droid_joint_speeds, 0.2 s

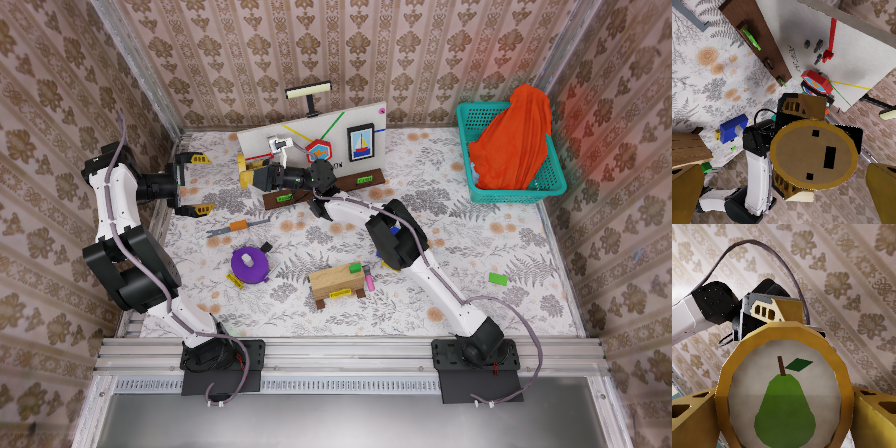R joints 43 157 123 64 -47 65, 383 248 237, -10 94 34, 71 30 -64, 66. L joints 25 98 88 -74 58 -47, 349 329 239, 44 -73 -53, 77 0 64, 92. Camera -165 4 949, 49 2 -87, 0 -100 -3

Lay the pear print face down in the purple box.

[0.00, -0.01, -0.03, 0.00, 0.00, 0.00, 0.40, -0.09, -0.05, -0.09, 0.21, 0.11, -0.09, 0.00]
